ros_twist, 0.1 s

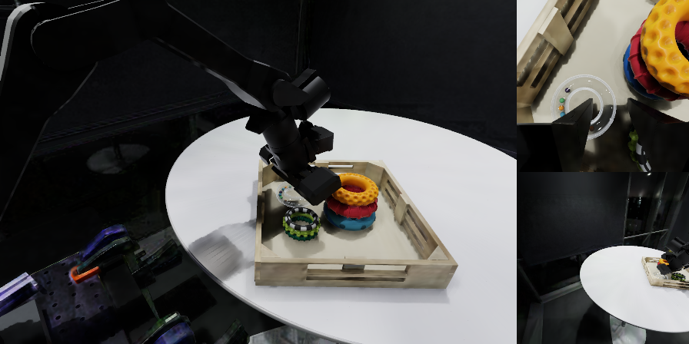R 517 -49 38, 39 -13 -91, -28 -96 1, 40. Camera 132 -323 367, 58 62 -52, 73 -68 -1

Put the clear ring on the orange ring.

twist: {linear: {x: 0.002, y: -0.001, z: -0.049}, angular: {x: 0.00, y: 0.00, z: 0.00}}
gripper: {position: 0.041}
